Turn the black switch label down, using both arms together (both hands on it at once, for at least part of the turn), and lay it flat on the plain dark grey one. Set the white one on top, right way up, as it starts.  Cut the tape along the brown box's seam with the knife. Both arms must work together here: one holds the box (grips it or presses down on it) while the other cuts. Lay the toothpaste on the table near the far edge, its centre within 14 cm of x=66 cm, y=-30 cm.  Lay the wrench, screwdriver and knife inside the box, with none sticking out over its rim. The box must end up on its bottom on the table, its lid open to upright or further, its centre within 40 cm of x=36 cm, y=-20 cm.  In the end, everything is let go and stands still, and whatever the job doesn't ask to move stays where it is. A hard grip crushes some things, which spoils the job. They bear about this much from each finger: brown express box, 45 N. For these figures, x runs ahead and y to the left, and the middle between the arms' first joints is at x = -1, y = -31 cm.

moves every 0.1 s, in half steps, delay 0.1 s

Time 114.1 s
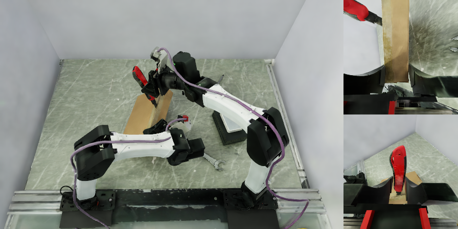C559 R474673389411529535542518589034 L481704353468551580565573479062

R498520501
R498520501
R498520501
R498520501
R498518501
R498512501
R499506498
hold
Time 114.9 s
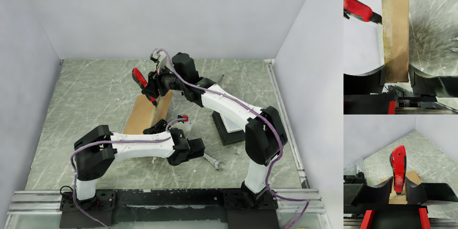C559 R473676390412531535542519589034 L481704353468551580565573479062

hold
R501496497
R499494498
R499494498
R500492500
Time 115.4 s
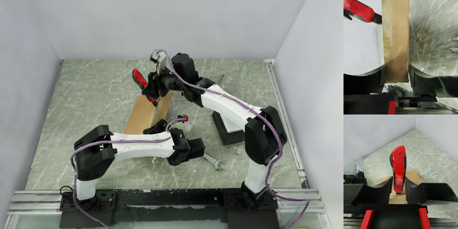C559 R474677389412532535542520588034 L481704353468551580565573479062

R500492500
R500492500
R500492500
R498486501504498503490
R494480501
R490474498505498504490
R487466498507496505490
R487458500508496507490
R485452501509496509490
R481448499509496509490
R478446498512496510490
R476444497512494510490
R476446497512494510490
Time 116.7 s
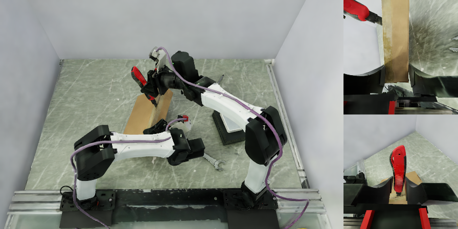C559 R472672389411529535541518589034 L481704353468551580565573479062

R482452496511496512490
R489460492511498512490
R493464488510498515490
R499466485511500517490
R500468482509500513490
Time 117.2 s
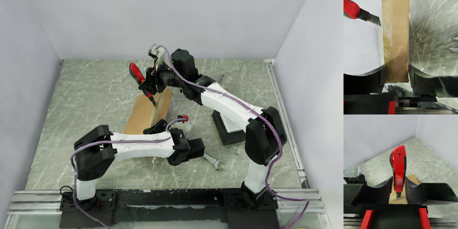C559 R471670390410525536540517590034 L481704353468551580565573479062

R500460482509500513490
R497454486508498511490
R497458486507498510490
R497464486505498509490
R497466486505498509490
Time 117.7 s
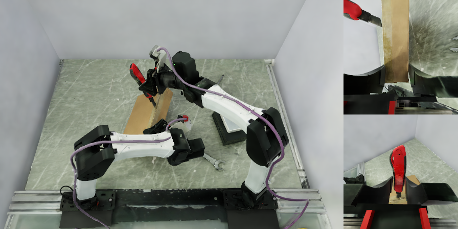C559 R472670389410523536540516590034 L481704353468551580565573479062

R498468488505498509490
R498476492504500507490
R498490496
R499504498
R500512500
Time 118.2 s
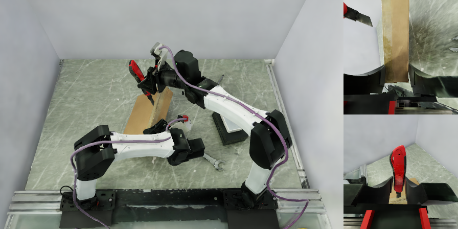C559 R471664387409517536539515591034 L481704353468551580565573479062

R501512502
R499508503
R499508503
R499508503
R499508503
R499508503
R501506502
R501506502
R504512503
R507514501496500497490
R510516502
R508518502
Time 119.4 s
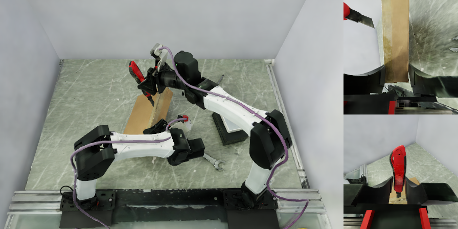C559 R472665387409518536539515591034 L481704353468551580565573479062

R507520505496502497490
R506514503
R507510505
R506508506
R506506506
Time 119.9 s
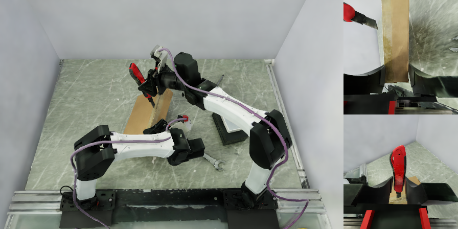C559 R472667387409520536539516591034 L481704353468551580565573479062

R506506506
R506506506
R505506504
R501504502
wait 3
R504504503
R504510503499500498490
R505514504
R503514505498500496490
